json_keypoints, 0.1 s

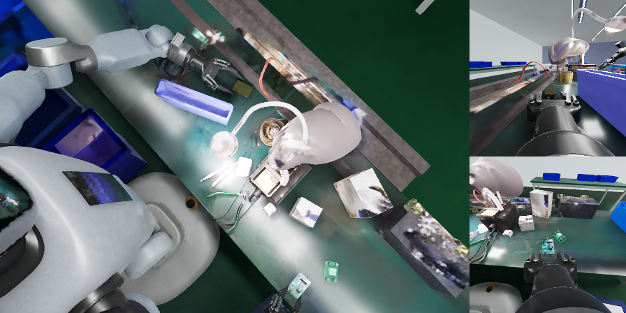R 225 -464 65, 71 6 -70, 9 -100 0, 43. L 545 126 20, 32 -93 -17, -94 -33 0, 61. Camera 247 -193 1010, 13 14 -98, 74 -68 0
{"right": {"points": [140.4, -471.6, 149.3, 222.5, -433.1, 64.7, 227.9, -495.5, 64.7]}, "left": {"points": [506.4, 237.9, 39.8, 506.7, 112.8, 19.6, 583.7, 139.5, 19.9]}}

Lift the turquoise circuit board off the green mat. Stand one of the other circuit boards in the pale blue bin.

{"right": {"points": [140.3, -471.6, 149.3, 223.7, -446.8, 64.8, 226.7, -481.6, 64.8]}, "left": {"points": [508.8, 236.2, 36.7, 512.6, 112.5, 16.5, 581.0, 135.7, 16.8]}}
